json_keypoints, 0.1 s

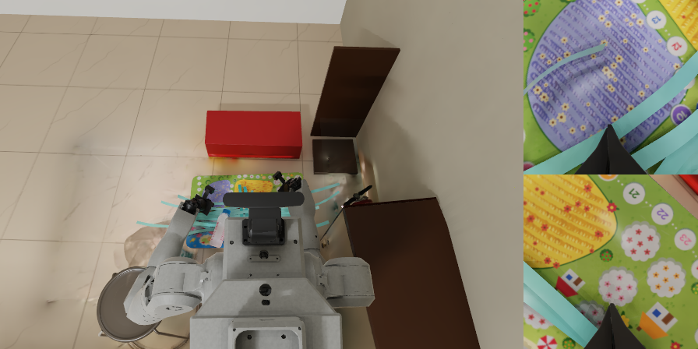R 553 -120 28, 29 28 -91, 70 -72 0, 0. L 490 264 18, 46 -31 -83, -56 -83 0, 0. Camera -106 16 1485, 46 -2 -89, -1 -100 1
{"right": {"points": [518.0, -153.4, 137.3, 545.8, -112.4, 27.5, 559.7, -126.7, 27.5]}, "left": {"points": [434.7, 300.7, 117.8, 484.8, 255.3, 18.2, 495.9, 271.9, 18.2]}}

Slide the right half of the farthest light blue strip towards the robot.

{"left": {"points": [436.7, 301.1, 123.0, 487.5, 255.1, 23.9, 498.6, 271.8, 23.9]}}
